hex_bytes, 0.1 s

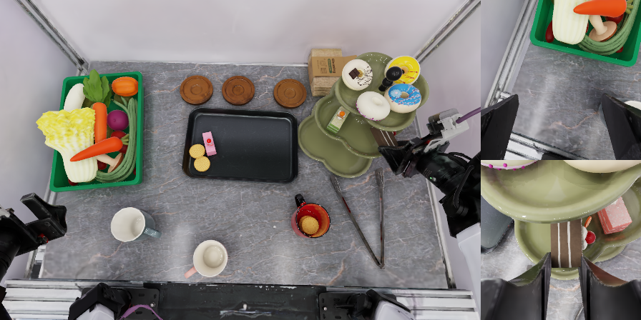R 359 576 224, -37 41 83, 92 3 40, 29. L -417 543 54, -26 62 74, 94 0 33, 92. Camera 766, 0 95 31, 100 0 0

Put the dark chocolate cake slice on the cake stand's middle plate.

7E180383C805808804CCC800800800800800800015
